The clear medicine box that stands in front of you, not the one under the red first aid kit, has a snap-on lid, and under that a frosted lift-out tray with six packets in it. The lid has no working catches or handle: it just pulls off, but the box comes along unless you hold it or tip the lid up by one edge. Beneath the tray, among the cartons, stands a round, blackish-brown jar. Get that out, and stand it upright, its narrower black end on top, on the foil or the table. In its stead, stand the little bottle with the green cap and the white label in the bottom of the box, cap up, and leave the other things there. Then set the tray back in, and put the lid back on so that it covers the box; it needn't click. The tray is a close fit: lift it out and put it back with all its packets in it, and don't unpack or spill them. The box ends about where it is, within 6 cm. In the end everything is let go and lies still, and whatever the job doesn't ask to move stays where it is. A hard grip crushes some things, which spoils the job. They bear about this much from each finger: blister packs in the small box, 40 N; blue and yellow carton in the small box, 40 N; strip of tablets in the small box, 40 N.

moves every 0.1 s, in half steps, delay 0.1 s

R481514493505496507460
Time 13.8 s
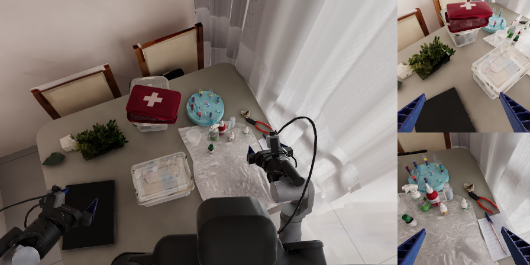C566 R570779360483557581598500520104e585776252 L414748303527556578594500467103e420710189

R463528489512494514460
R454542482512492516460e517496418
R450546479512492516468e535490422
R450548479512490516481
R448548479512490518494
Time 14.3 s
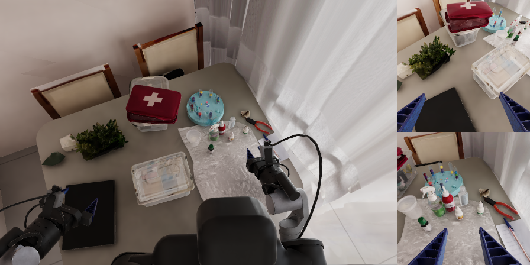C566 R558786357470541586595511528039e588775237 L414748303527556578594500467103e420710189

R453548477510492515500
R451548477510490517500e545482466
R449544475507490521500e559480480
R450546469503490521500
R448538467499490522500
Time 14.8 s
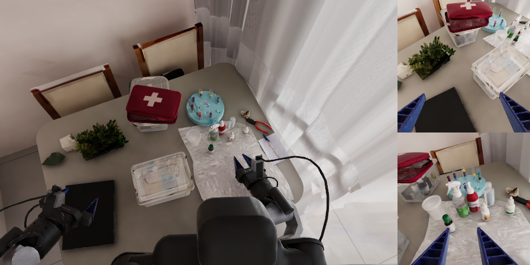C566 R545796352457526586589525537039e596771229 L414748303527556578594500467103e420710189

R450538465497488524500
R451530463492488527500
R451528461488488529500
R451520459486488530500
R456520456482488530500
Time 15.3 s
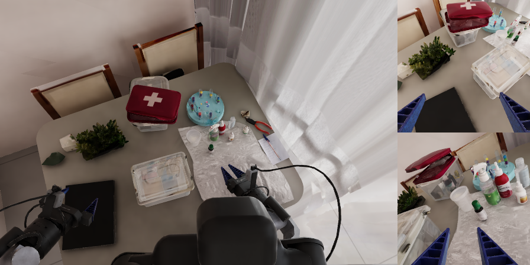C566 R533803342443519580575551542039e608767233 L414748303527556578594500467103e420710189

R458514454480486530500
R460510454478486527500
R464508457478488527500
R464504457478488527500
R466506457478486525500
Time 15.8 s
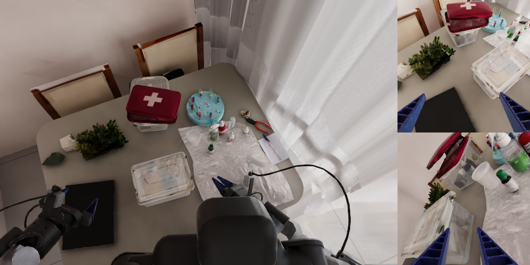C566 R523805331430516569553577535039e620760247 L414748303527556578594500467103e420710189

R463504459476486527500
R463506459476486527500
R461506458478486525500
R461508460478488525500
R459506462478488527500
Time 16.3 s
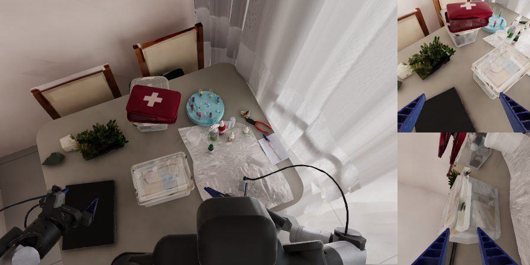C566 R513806320419510558526594520039e622757262 L414748303527556578594500467103e420710189

R454506469478488525500
R457506478483490520500
R464504483488492514500
R481504489493496507500
R482502496495498505500
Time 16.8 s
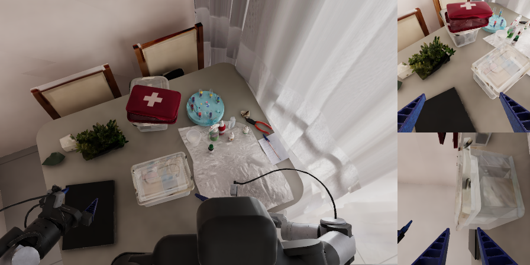C566 R504807315414504551509599507039e616760269 L414748303527556578594500467103e420710189

R478502495495496507500
R478500495495496507500
R484502496495498505500
R486500496495498505500
R486500496497498506500
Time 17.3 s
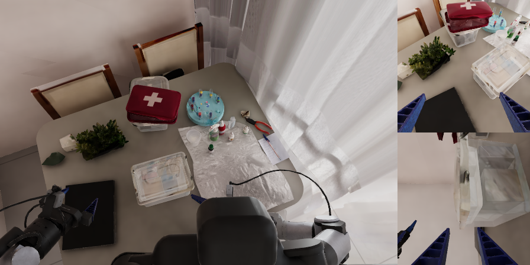C566 R500807314413502549503600502039e613761271 L414748303527556578594500467103e420710189

R486500496497498504500
R486502496497498504500
R490502499497498504500
R494500497
hold
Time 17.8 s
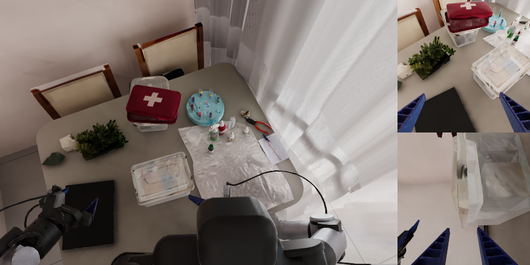C566 R498808313412500548500600500039e611762273 L414748303527556578594500467103e420710189

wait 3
R511500510500494500500
R526500520500488500500
R540504534502486498489
R536504535502486498489
R523504525502492498494
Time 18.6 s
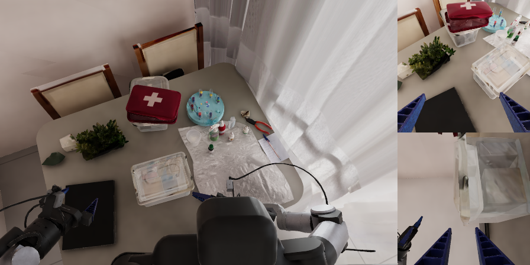C566 R503807318408499539499600500029e611758280 L414748303527556578594500467103e420710189

R509504525500494498500
R502504529500490498500
R502500533502492498500
R502502518
R493500509500498500500
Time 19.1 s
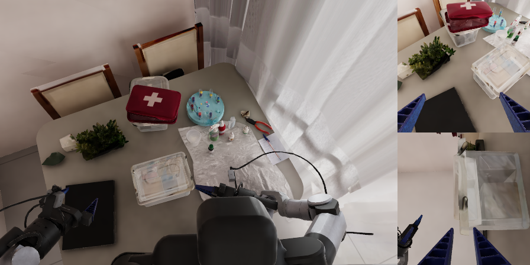C566 R504808324406500533500600500028e609755287 L414748303527556578594500467103e420710189

R489500509
R488500511
R491502509
R491500509500498500500
R490500511
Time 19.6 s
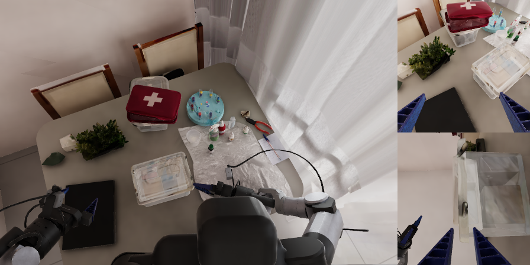C566 R501808326405500532499600500028e607755288 L414748303527556578594500467103e420710189

R491500509
R493500505
R499502504500500500472
R501502504500500500472
R502504502500500498483
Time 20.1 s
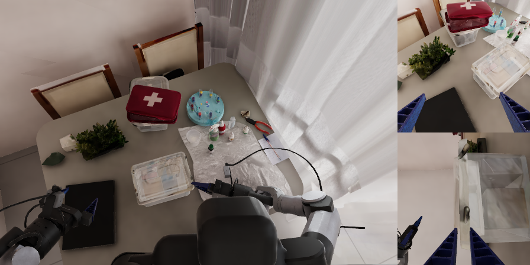C566 R500807327405499531499600500018e605755289 L414748303527556578594500467103e420710189

R502502502500500498483
R500502502500500498483
hold
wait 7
R502498500
R502492500501500494490
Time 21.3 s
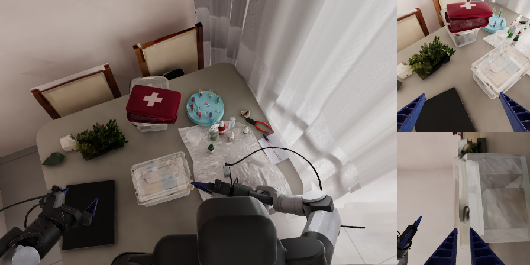C566 R500807327405500531500600500018e606754289 L414748303527556578594500467103e420710189

R502486500501500492490
R502484500
R500482500503500496490
R498480500503500496490
R498486500
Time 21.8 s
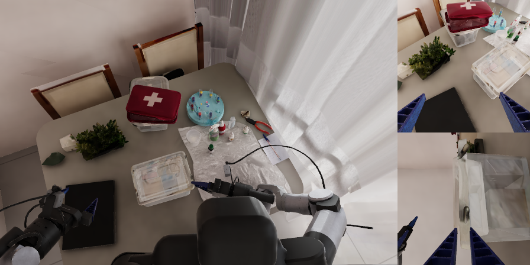C566 R500804327405505531506600502018e609751290 L414748303527556578594500467103e420710189

R500492500
R500494500
R500494500
R500496500
R500496500
R500496500
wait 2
R500472502
R500448500
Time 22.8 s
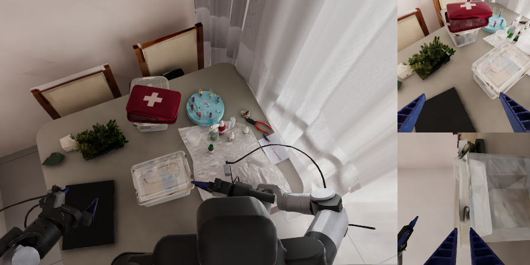C566 R500802327405505532506600501018e612749289 L414748303527556578594500467103e420710189

R518424502505504507490
R538412501508506513490
R568424505511512520485
R582432507517514525486
R590442506517516525487
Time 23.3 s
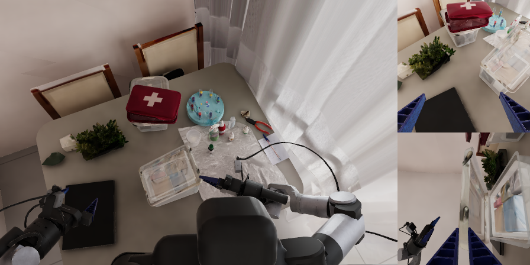C566 R513782328408489538493599511014e623743284 L414748303527556578594500467103e420710189

R588442508517516526490
R588444506515516526490
R588444508515516524490
R590444508517516525490
R590442508517516525490
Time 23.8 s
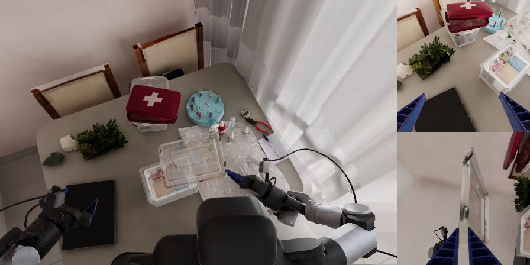C566 R536765330421461547472592529014e629742275 L414748303527556578594500467103e420710189

R590444506517516525490
R590442506517516525490
R590444508517516525490e507514463
R590444508517516525490e503518460
R592442509517516526490
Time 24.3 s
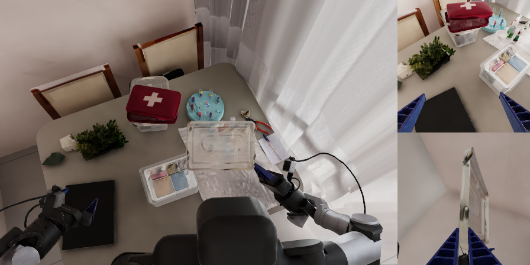C566 R560750332439437548458577547014e631745266 L414748303527556578594500467103e420710189

R590442506517516526490
R592442507517518526490
R596440509517518526490
R588446508517518523490
R578452505515516520490
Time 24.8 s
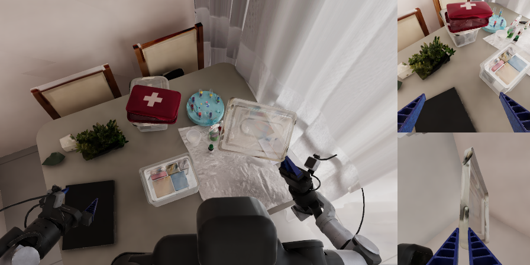C566 R582734333462418543449558564014e627754254 L414748303527556578594500467103e420710189

R544474502508510513490
R514494502501504504490
hold
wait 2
L500506500e500504500
L498520500498496498500e500514500
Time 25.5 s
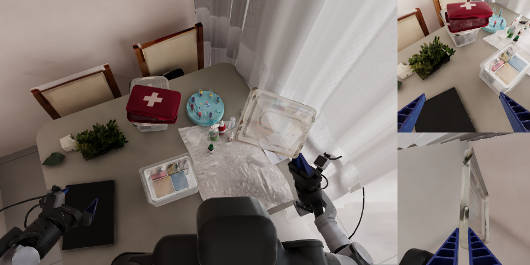C566 R588731334468415542448553568014e623758251 L414748303527557578594500467103e421712189

L498540500495492493500e502526500
L504558501493492491500e502538502
L512574504491490489500e503550505
L521584507492490487500e505560507
L535588513492490487500e509568511
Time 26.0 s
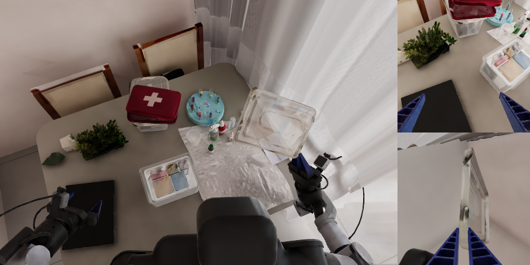C566 R588731334468415542448553567014e623758251 L415765304525560576597491476103e421722191

L546590520492490485500e510572517
L560586530494494485500e509574523
L572580536496496485500e510574528
L585570542498500486500e514572532
L591558545500502486500e513568534
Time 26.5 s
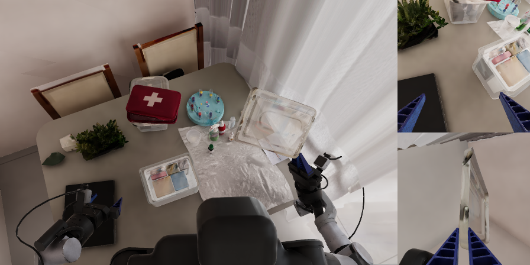C566 R588731334468415542448553567014e623758251 L429788311527562574596478483103e424740196

L593542545502502488500e515562536
L591530543501502490500e515554534
L585518542503504490500e513546534
L574508534505504491500e512536528
L555504526505502495500e511526520
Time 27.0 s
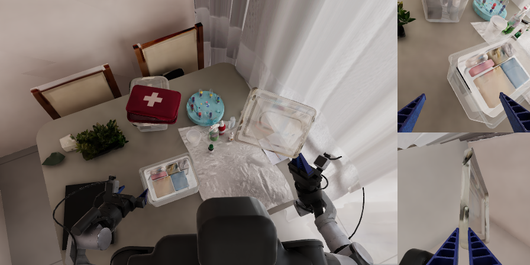C566 R588731334468415542448553567014e623758251 L450796322533558574594471481103e427752204

L534502515e506516513
L515498506e501506506
L506498503
hold
hold
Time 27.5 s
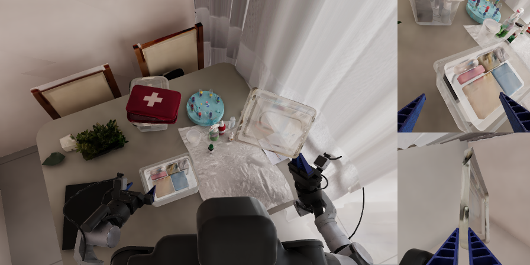C566 R588731334468415542448553567014e623758251 L454796323534557575593470481103e428756208

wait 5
L502504500487494506460
L502506502474488515460
L509498507474488517460
L511500506474488517460
L511502506474488517460
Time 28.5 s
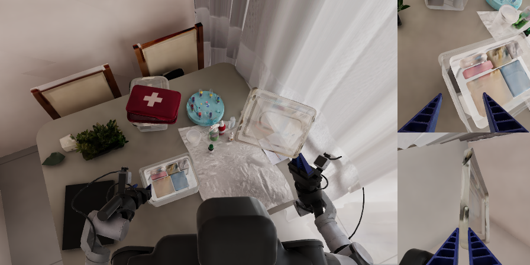C566 R588731334468415542448553567014e623758251 L454798323518575563598478498042e427761221

L509500505473488519470
L509502505473488519485
L509502507474488517495
L507504507472486516500e487484625
L507504507472486516500e444426632
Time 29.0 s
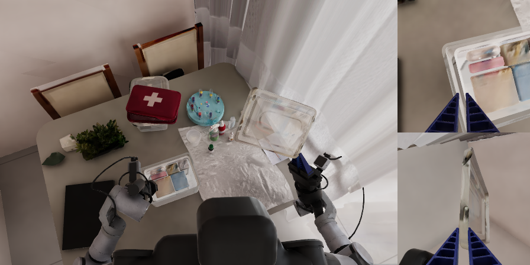C566 R588731334468415542448553567014e623758251 L456800324498591542599495515011e424762249

L499502504482494514500
L494502503486496514500
L500506498480490511500e476424586
L495502505482492514500e485428581
L495502507482492514500
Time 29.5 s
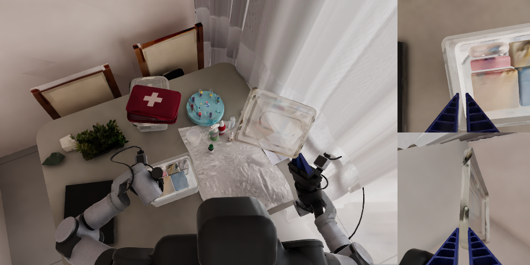C566 R588731334468415542448553567014e623758251 L457801325486596525597509523011e417746273

L500504502480490513500
L497502504480490513500e517446565
L495502503480490513500e522448562
L497502506482488514500
L499502506482490514500
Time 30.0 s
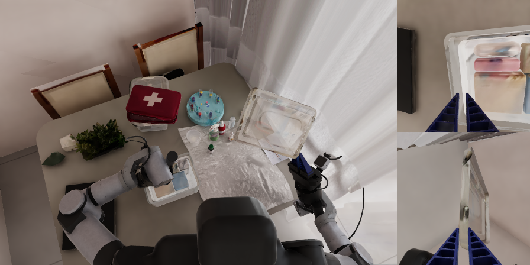C566 R588731334468415542448553567014e623758251 L458802325474596505593524529011e422735289

L500504502480490513500e538466548
L497502504480488513500
L499502506482488512500
L498500502489494507500
L496500501e507488509
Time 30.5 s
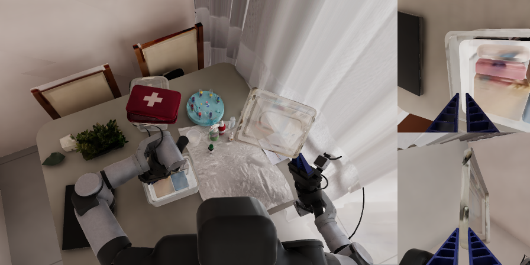C566 R588731334468415542448553567014e623758251 L458803325465593488587537532011e431729298

hold
hold
hold
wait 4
R503476494509504511490
R504450488517508521490
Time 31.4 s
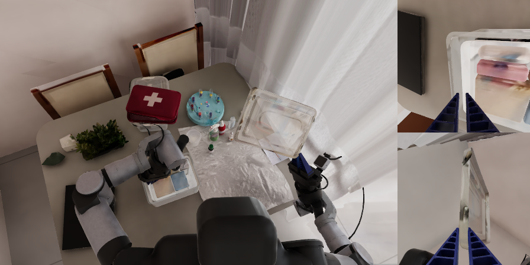C566 R588730334471414541448550569014e621760251 L458803325465593488587537531011e431728299

R500434484524508528490
R502430484526508530490e436548507
R504430484526510530490e430548511
R508430485526512530490
R504430484526510528490
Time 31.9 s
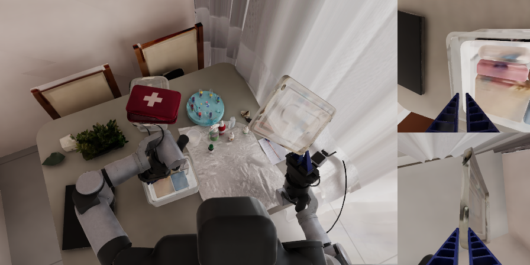C566 R589713330499403522445519581014e609768254 L458803325465593488587537531011e431728299

R502430484526508528490
R501458490516504516490e449520519
R498486498505500505490e470512500
R504500501
hold
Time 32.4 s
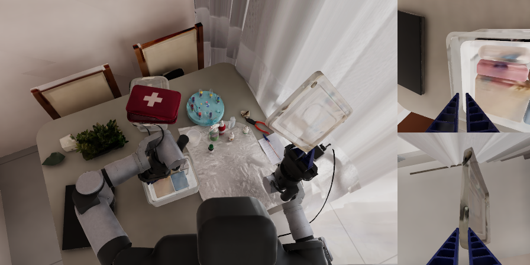C566 R589704328512401511446503584014e600772259 L458803325465593488587537531011e431728299

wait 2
L498506500
L494514497
L491518495
L491518495e495478505
L492518497e497470508
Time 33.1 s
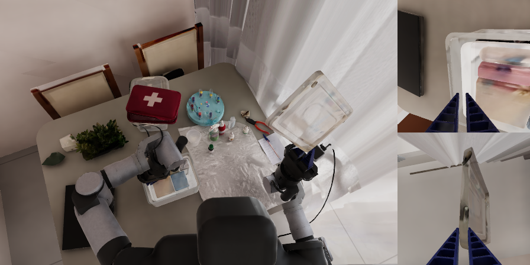C566 R589704328512401511447503585014e600772259 L457806324466593487588537531011e430728298

L488516500
L494518497503500496500
L496518499503500492500
L502512500507500481500e462474481
L506506501510500469500e444466466
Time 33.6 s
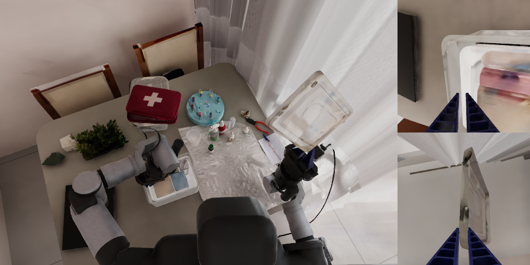C566 R589704328512401511447503585014e600772259 L457810324473596490590529533011e425724295

L498502500512502469500
L501504496513502467500
L503504496511500467500
L503504496511500467500
L497504495509500477490
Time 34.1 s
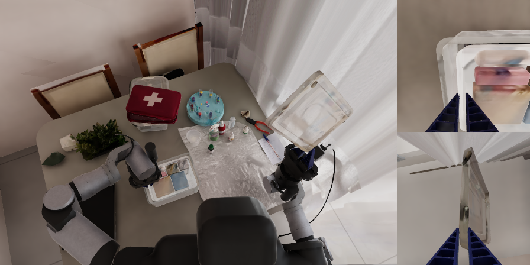C566 R589704328512401511447503585014e600772259 L457811325504600502594496534011e412719284

L489506492504500486490
L495504493501500494500
L495504495
L495492495500500498500
L495478495
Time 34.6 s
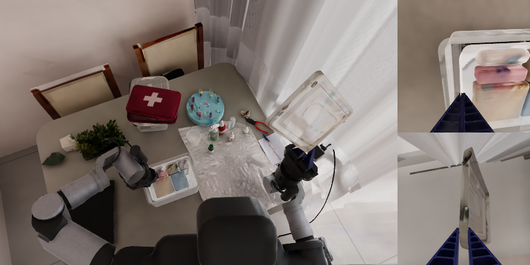C566 R589704328512401511447503585014e600772259 L456811324511599504593488534002e407716278

L496462497501500496499
L500450502
L522438505
L546428502502504498499
L574432504502506498499
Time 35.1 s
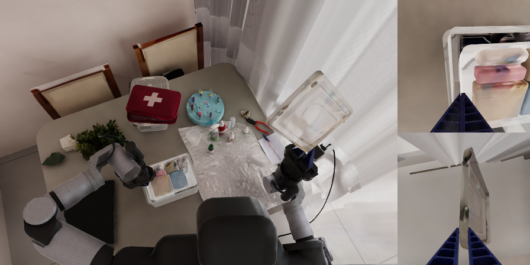C566 R589704328512401511447503585014e600772259 L459797323512599504593487534002e408712279

L584440503e530514545
L593442503500504498499e539518552
L590442506
L590442504500504498499
L590444504500506500499
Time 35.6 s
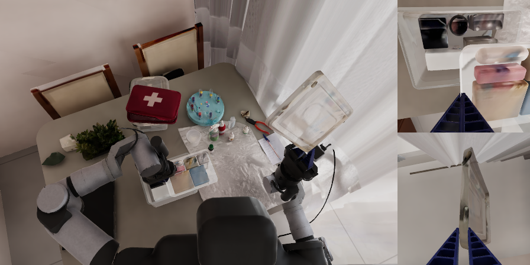C566 R589704328512401511447503585013e600772259 L482783324513599503593487533002e416712290

L580450505
L570454504500502498499
L538474503
L512490504
hold
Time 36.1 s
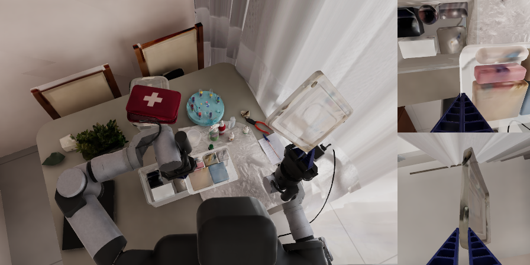C566 R589704328512401511447503585013e600772259 L495775324513599502594487532002e428712300

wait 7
L512510504e511506508
L543538510494498497499e532520520
L577578515491496495499e560538532
L599614514491494495499e582552535
L608640507492496499499e601560532
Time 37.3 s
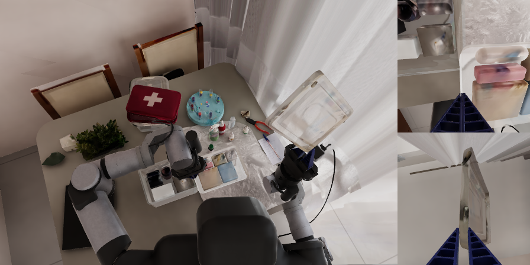C566 R589704328512401511447503585013e600772259 L510789327517599498593484534002e439718304

L603652498e612560523
L592648490501500506499e612556511
L574630490507504509499e603546502
L554598491507506507499e581534495
L529558498505504505499e547520494
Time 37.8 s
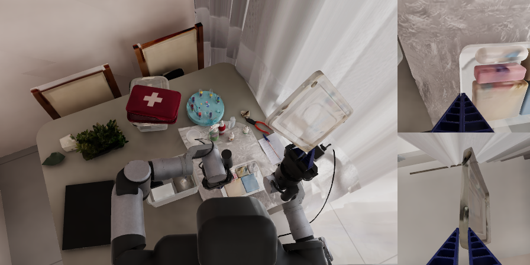C566 R589704328512401511447503585013e600772259 L534823325514599500594487532002e462730308

L508524503e516506498
L500506502
hold
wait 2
L498508500
L498516500
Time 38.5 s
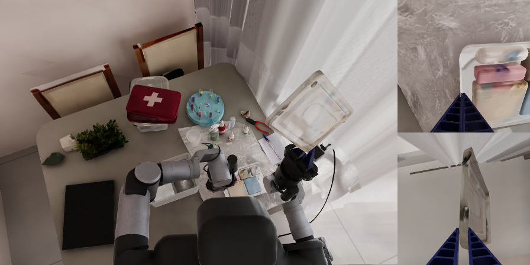C566 R589704328512401511447503585013e600772259 L535826325513599501594488531002e467733307

L498520500
L498518500
L500510500502500500514
L498506500500500500511
L498504498500502500507
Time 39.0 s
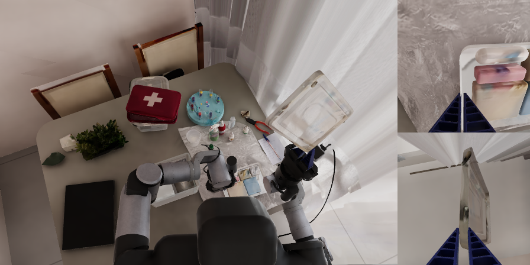C566 R589704328512401511447503585013e600772259 L535829325513599501594487531013e468734307

hold
hold
hold
L498480500
L498458500
L487434506499498504500
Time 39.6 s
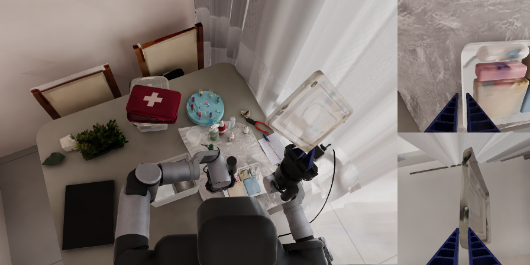C566 R589704328512401511447503585013e600772259 L534825325513599501594488531013e466731307

L470422510499498508500
L459416517499498510500
L455418516498496512500
L460426515498496512534
L466434513499498510534
